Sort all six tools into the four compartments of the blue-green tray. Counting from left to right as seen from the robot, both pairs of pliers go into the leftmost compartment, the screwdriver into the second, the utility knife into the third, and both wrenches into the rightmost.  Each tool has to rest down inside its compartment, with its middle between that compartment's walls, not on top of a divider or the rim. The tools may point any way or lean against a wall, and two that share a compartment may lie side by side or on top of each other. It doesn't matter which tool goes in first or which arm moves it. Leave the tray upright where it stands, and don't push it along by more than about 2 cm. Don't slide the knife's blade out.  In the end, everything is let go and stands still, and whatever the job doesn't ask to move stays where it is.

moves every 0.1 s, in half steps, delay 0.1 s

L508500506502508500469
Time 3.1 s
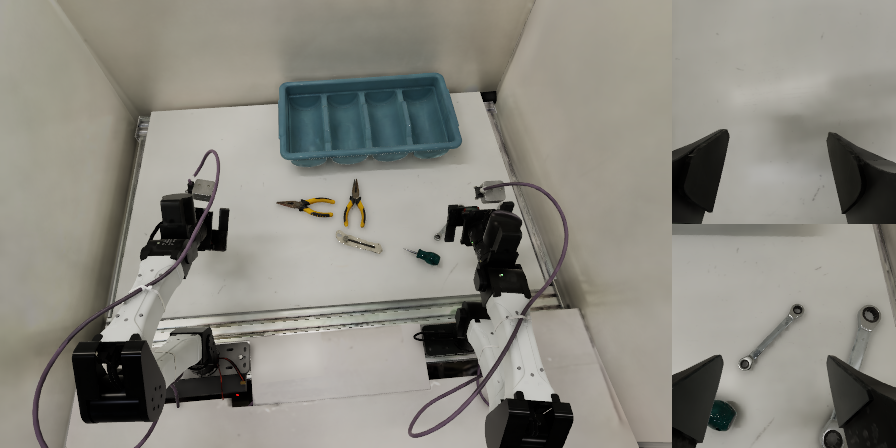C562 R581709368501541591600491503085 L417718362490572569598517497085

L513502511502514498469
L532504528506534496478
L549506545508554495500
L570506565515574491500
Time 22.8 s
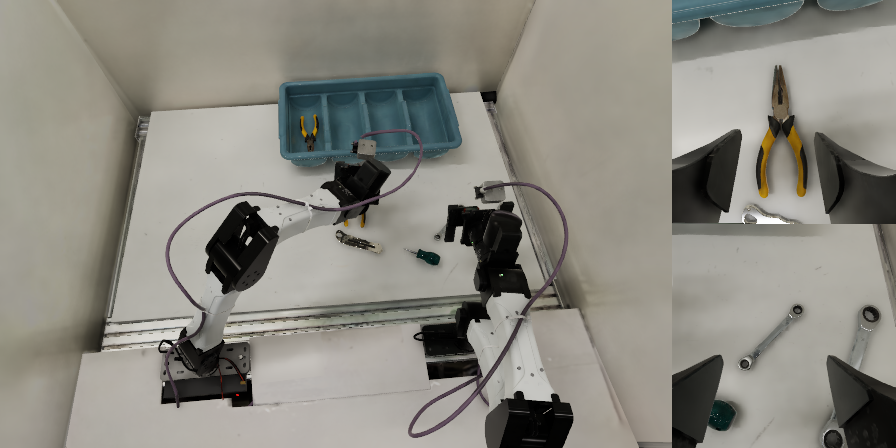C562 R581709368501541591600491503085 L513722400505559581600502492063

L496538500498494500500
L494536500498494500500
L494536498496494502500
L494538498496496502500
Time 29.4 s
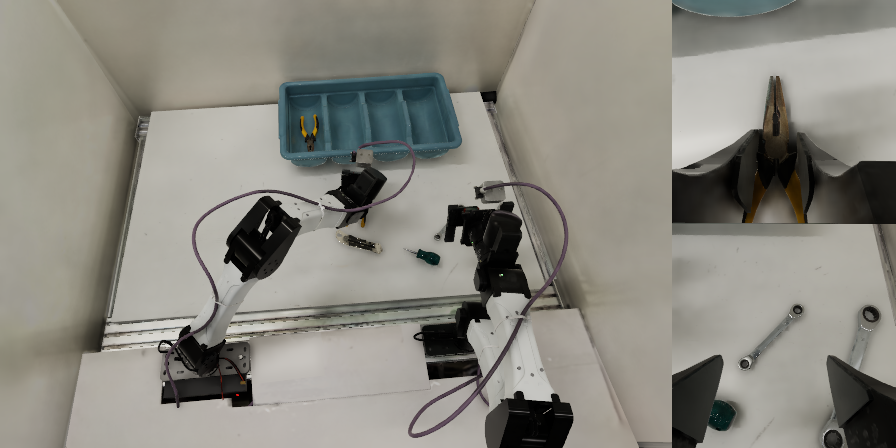C562 R581709368501541591600491503085 L514741408504558581600500494034

L498502498498498502467
L497482492
L499462486
L499432482
L501402480
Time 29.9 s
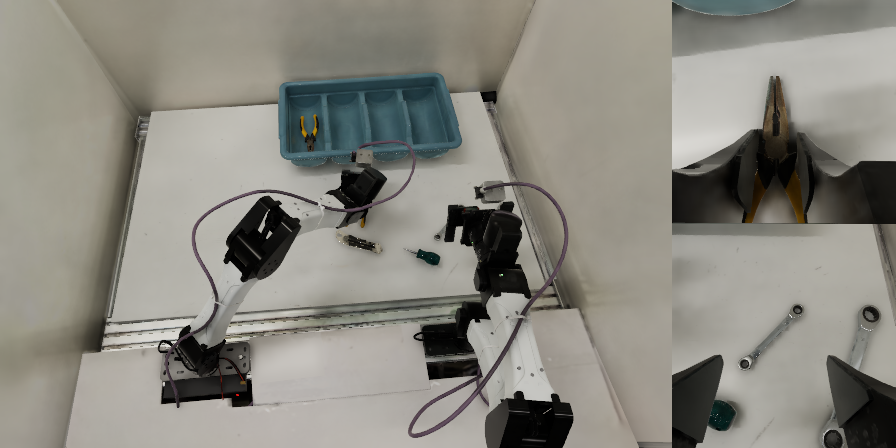C562 R581709368501541591600491503085 L513741407504559581600501495034

L505406488
L514408503511498491490
L527408516517498485490
L533408520519498481490
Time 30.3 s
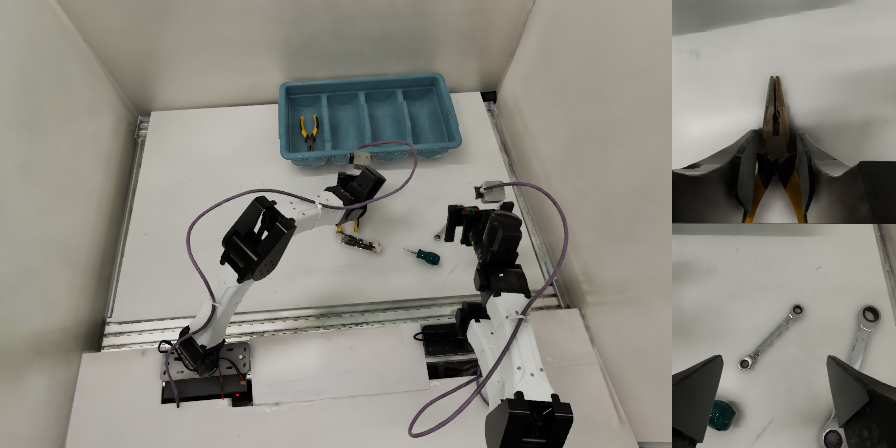C562 R581709368501541591600491503085 L508741403498566575599509494034

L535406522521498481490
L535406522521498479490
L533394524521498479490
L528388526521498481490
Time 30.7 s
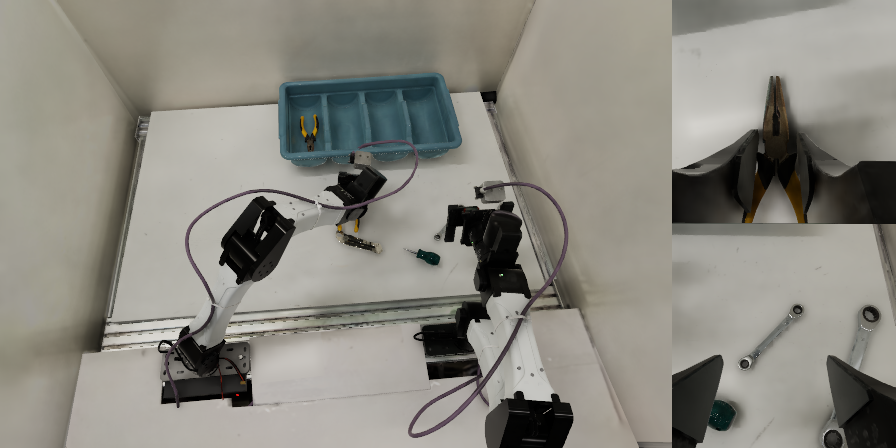C562 R581709368501541591600491503085 L509738402499565576599508494034

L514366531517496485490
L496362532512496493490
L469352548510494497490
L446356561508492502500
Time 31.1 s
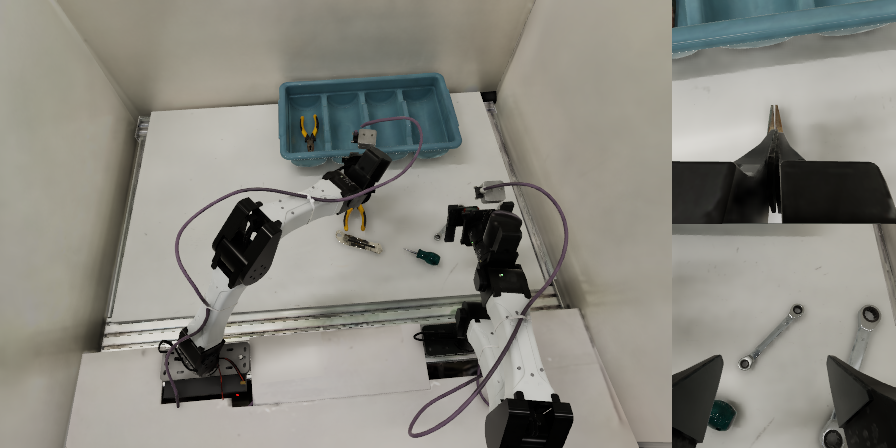C562 R581709368501541591600491503085 L515716406506557582600499494000

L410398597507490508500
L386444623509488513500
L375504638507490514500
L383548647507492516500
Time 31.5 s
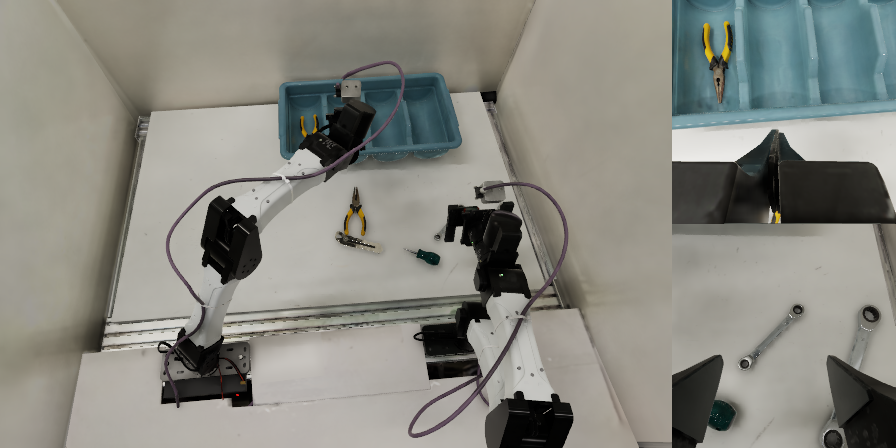C562 R581709368501541591600491503085 L503689421502547588600495501000

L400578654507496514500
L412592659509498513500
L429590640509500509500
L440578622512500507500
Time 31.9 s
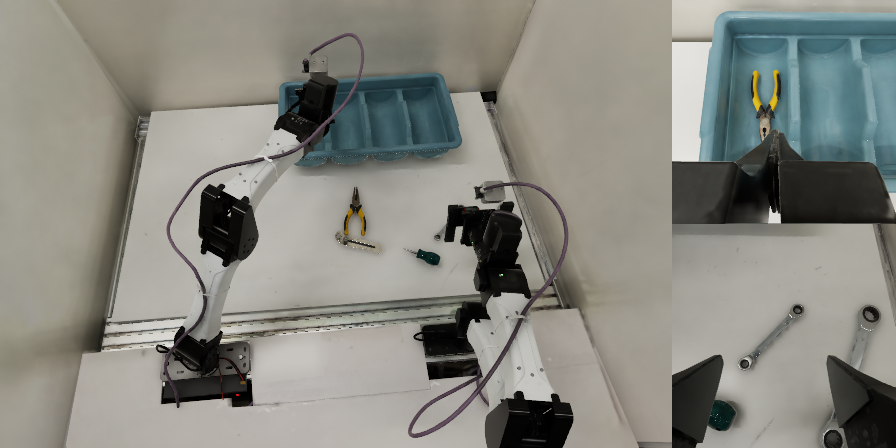C562 R581709368501541591600491503085 L484692443493541591600499508000

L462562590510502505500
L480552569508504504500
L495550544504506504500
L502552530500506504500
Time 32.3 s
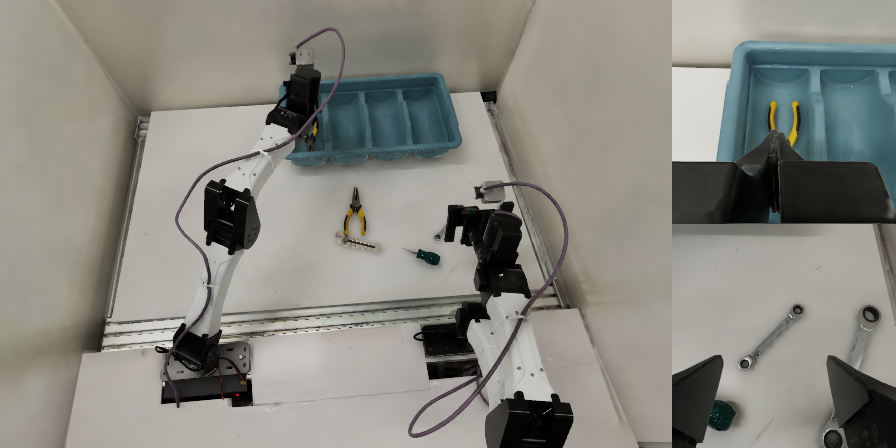C562 R581709368501541591600491503085 L477694455491536593600499510000

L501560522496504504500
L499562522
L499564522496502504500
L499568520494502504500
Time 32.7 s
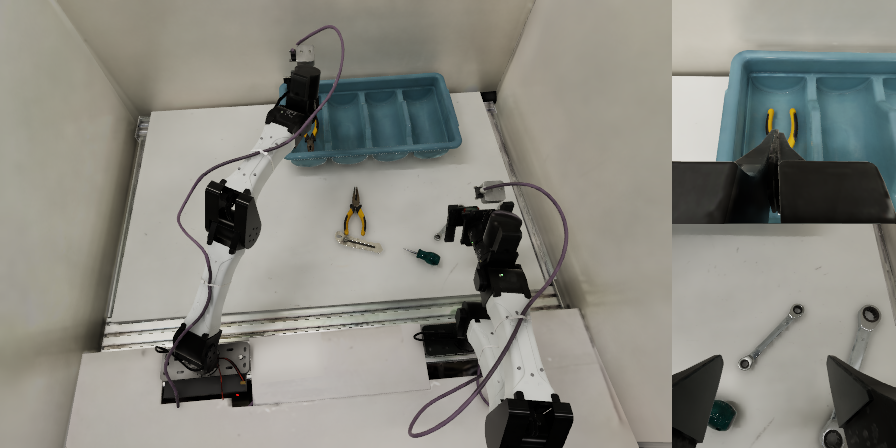C562 R581709368501541591600491503085 L478692456492533594600499509000

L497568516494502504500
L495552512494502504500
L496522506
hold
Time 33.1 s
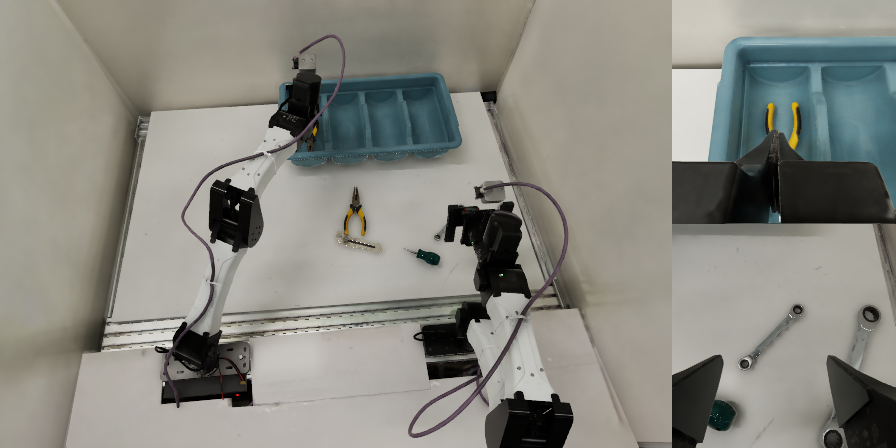C562 R581709368501541591600491503085 L477701458492537593600501508000

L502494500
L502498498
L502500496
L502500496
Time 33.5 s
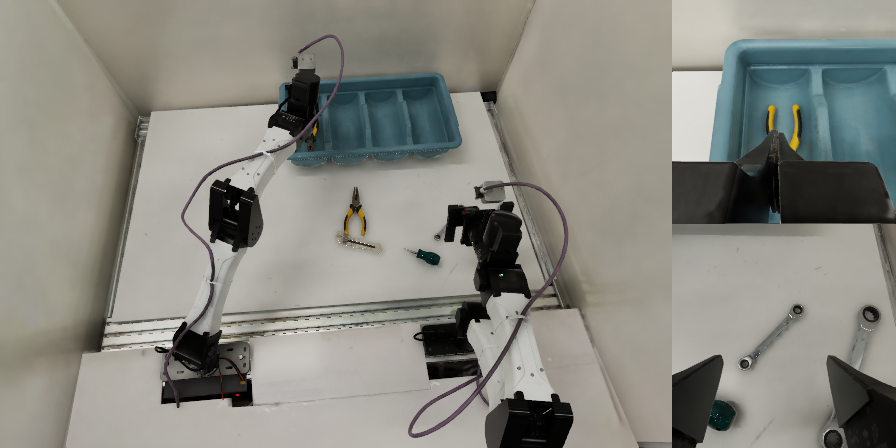C562 R581709368501541591600491503085 L477701458493536593600501507000

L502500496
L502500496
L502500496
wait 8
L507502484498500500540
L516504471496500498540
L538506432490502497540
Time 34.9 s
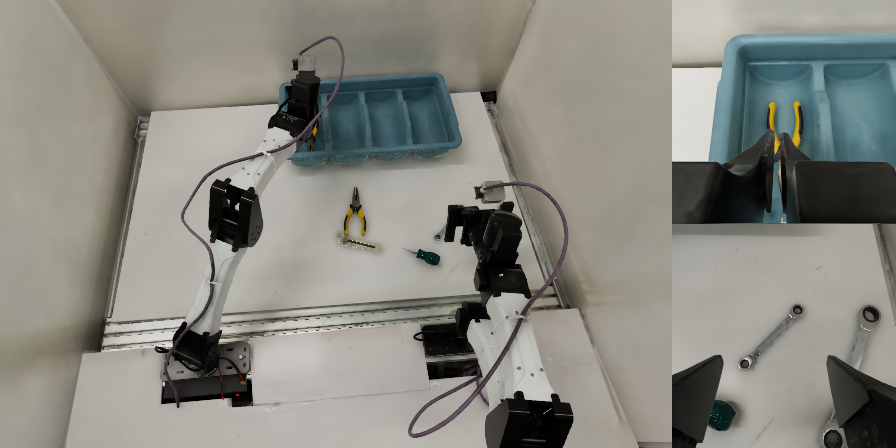C562 R581709368501541591600491503085 L477705457492539592600503507022

L564478404492504494516
L592458372493506490512
L607448358495506488505
L605470352491504487500
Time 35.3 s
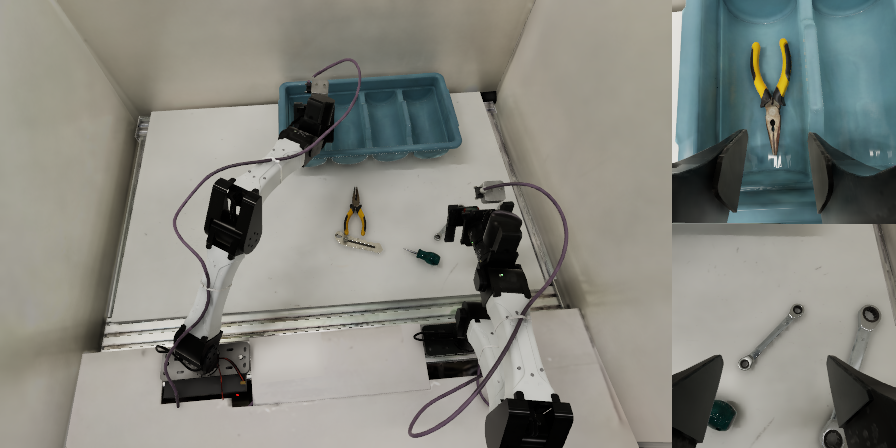C562 R581709368501541591600491503085 L486713441496551586600506502053

L594506350485500491500
L579546355480498495500
L571568358478496497500
L556568381480494497500
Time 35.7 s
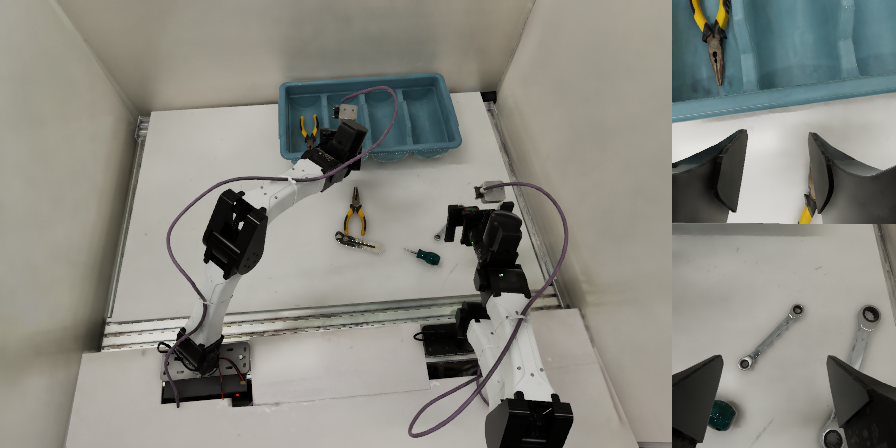C562 R581709368501541591600491503085 L504715416503558581600503494053

L546554403486494497500
L528526440492492496500
L514512463498490496500
L499498488502488496500
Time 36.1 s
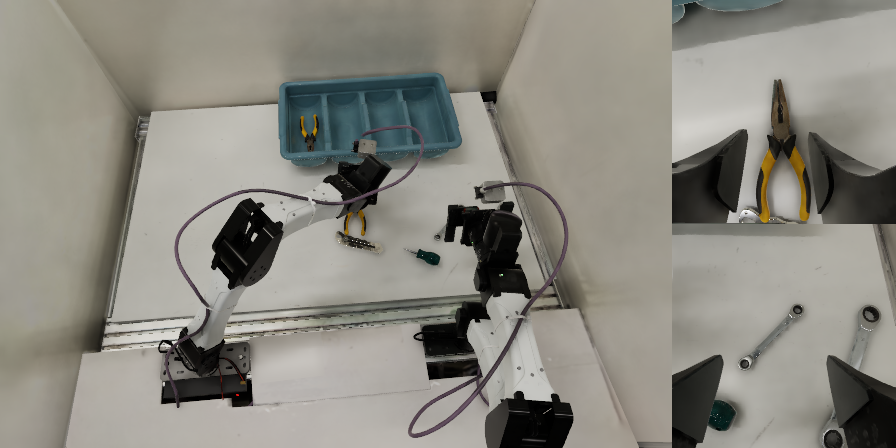C562 R581709368501541591600491503085 L514726399505566575600503491053

L492494498504490498500
L492490501504492498500
L492486505504492498500
L494484506504492498500
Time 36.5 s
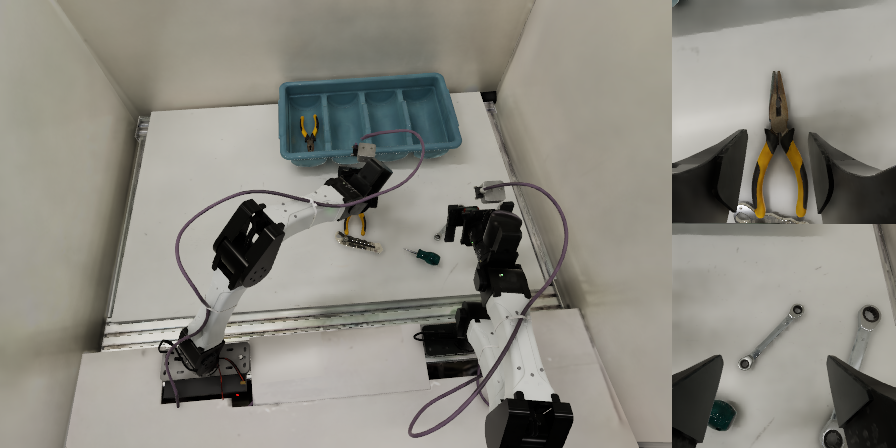C562 R581709368501541591600491503085 L513728398504567574600502493053

L494482506504492498500
L494484506504494500500
L496484504
L500484504
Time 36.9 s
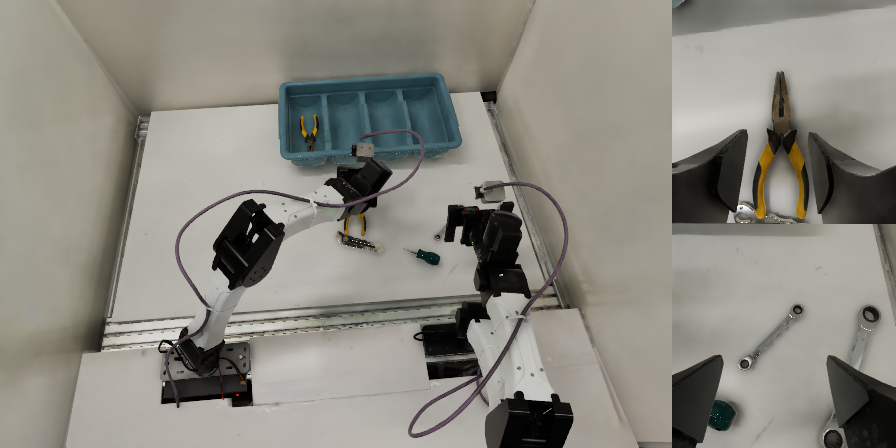C562 R581709368501541591600491503085 L512728398502567574600502496053

L502484504
L504484504
L506484504
L506486504
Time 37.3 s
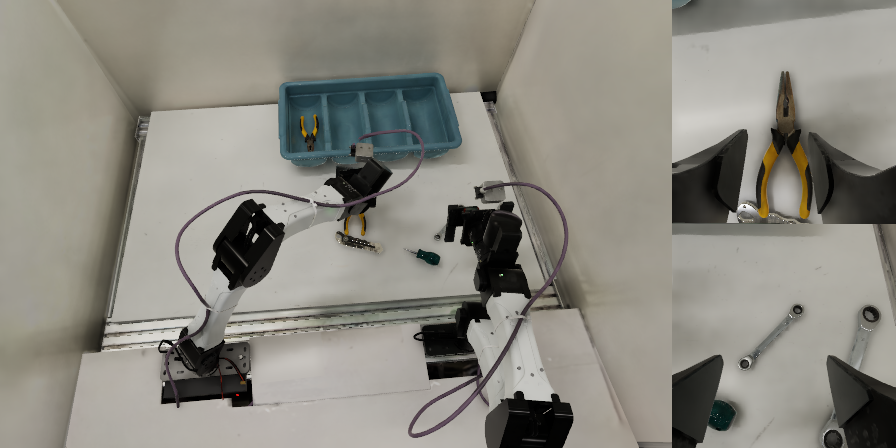C562 R581709368501541591600491503085 L512728398501567575600503497053

L504490504
L502496502
hold
L502504500
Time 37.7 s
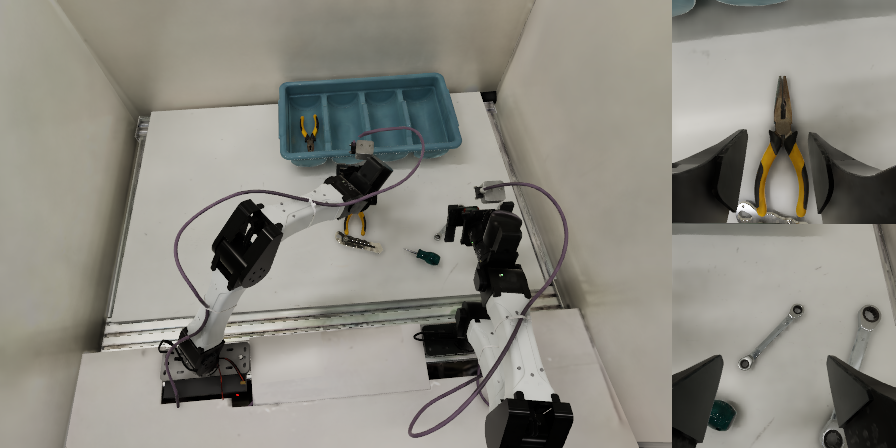C562 R581709368501541591600491503085 L512726399501566575600502497053

L502504500
L502504500
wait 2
L500504500
L500506500
L500504500
L500504500
L503528518
L504544532
L507558543500502500500
L506570538
L498582526494504504500
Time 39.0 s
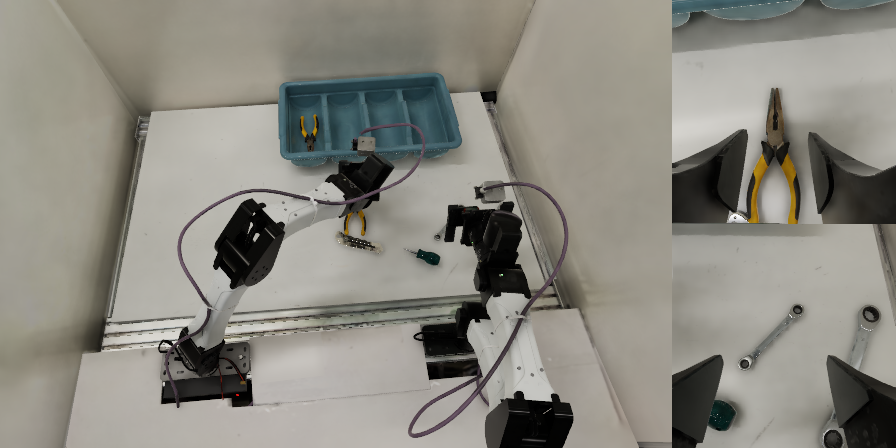C562 R581709368501541591600491503085 L514726402503564577600500497053

L499576514494506504500
L503566508496506502500
L504562504496506502500
L498568500494504504500
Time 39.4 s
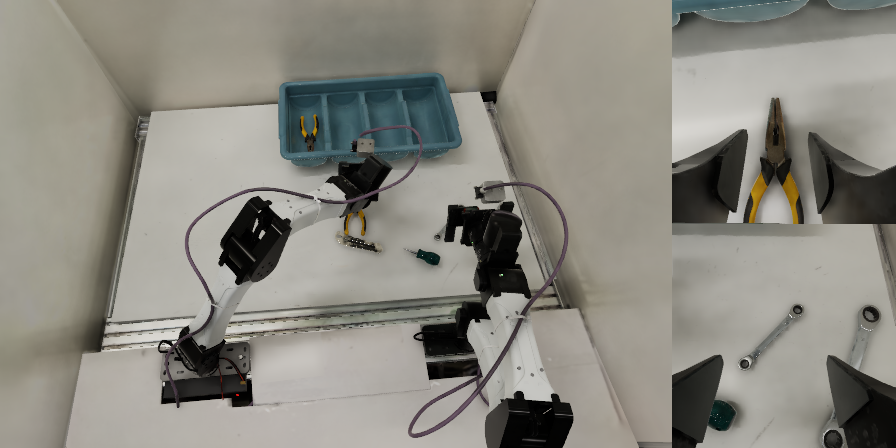C562 R581709368501541591600491503085 L514730405503563578600499497053

L494576496492504505500
L490582493490504507500
L491584491490504507500
L489582491490504507500
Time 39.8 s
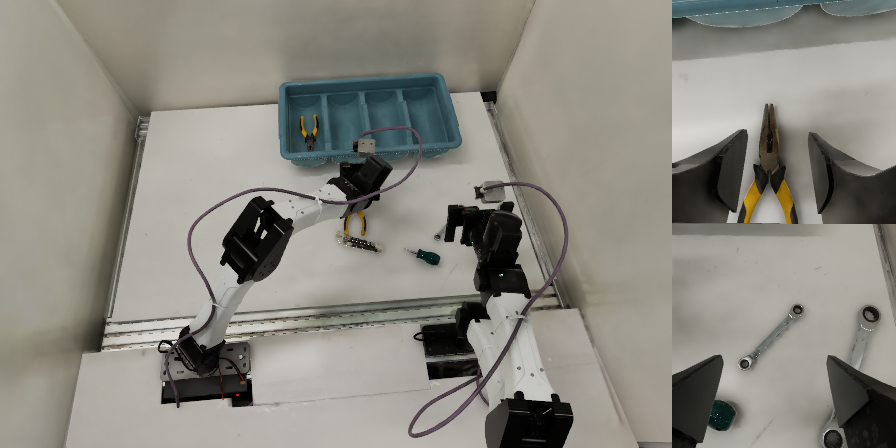C562 R581709368501541591600491503085 L515732406504562579600498497053

L487578489489504509500
L487570489490504507500
L487566489490504507500
L485566489490504507500
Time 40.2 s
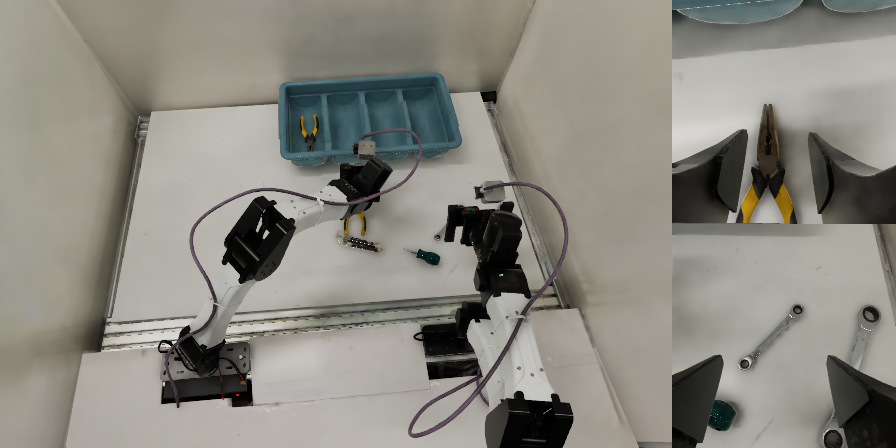C562 R581709368501541591600491503085 L516733407504562579600498497053

L485564489489504509500
L487560489489504509500
L490542493492502505500
L496516496
